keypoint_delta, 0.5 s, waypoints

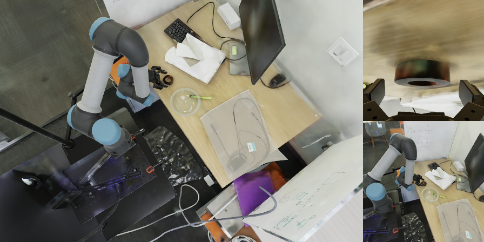R -92 1282 685, 82 56 11, -13 0 99, 85. Camera 1309, 0 95 31, 100 0 0

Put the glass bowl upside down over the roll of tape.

R485469495488504485523483474
